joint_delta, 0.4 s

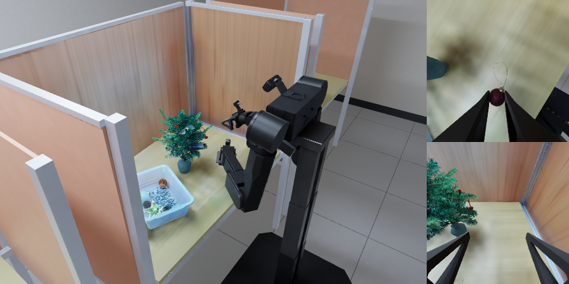R joints 1 6 -1 -113 -5 -1 42, 446 -233 286, 93 -1 -36, 0 -100 3, 100. L joints 9 2 -34 85 -2 -24 -62, 360 -75 109, 34 -38 -86, -84 -53 -10, 26. Camera -400 1078 1197, 49 -67 -56, -81 -59 0

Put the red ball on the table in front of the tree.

R500500500500500500500499 L511539431360469568587489
